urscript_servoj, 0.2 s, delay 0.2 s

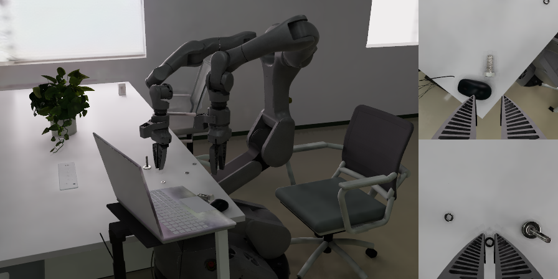R joints 5 -5 -116 -48 151 -60 -40, 556 -14 37, 6 3 -100, 33 -94 0, 17. L joints -57 58 155 -114 -80 62 -24, 414 343 152, 0 0 -100, -77 -64 0, 46. Camera 964 1745 817, -32 -88 -34, -94 34 0
servoj([0.0960, -0.0888, -2.0166, -0.8397, 2.6317, -1.0415, -0.7037]) # right
rq_move(219) # right
servoj([-1.0007, 1.0051, 2.7113, -1.9862, -1.3969, 1.0739, -0.4269]) # left
rq_move(158) # left

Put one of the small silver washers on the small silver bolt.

servoj([0.2209, -0.3545, -2.0092, -1.2234, 2.6928, -0.8715, -0.8229]) # right
rq_move(224) # right
rq_move(156) # left
